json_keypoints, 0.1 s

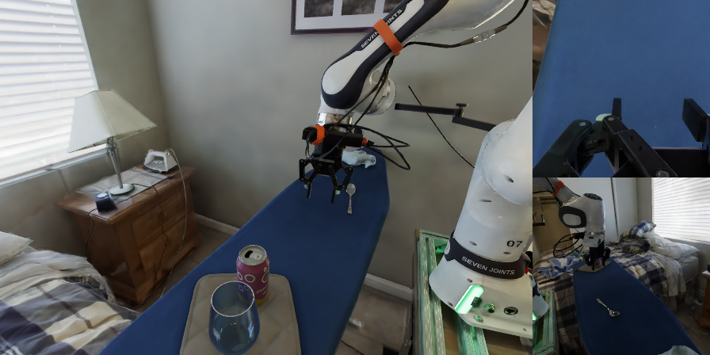R 358 -14 96, 1 33 -94, 99 15 6, 60. Camera 207 597 454, 41 -80 -43, -89 -45 -1
{"arm": {"points": [356.7, -53.5, 209.4, 318.3, -19.4, 93.9, 396.8, -7.8, 98.6]}}

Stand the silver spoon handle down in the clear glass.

{"arm": {"points": [347.2, -102.5, 201.1, 307.7, -61.6, 89.2, 380.7, -49.7, 92.2]}}
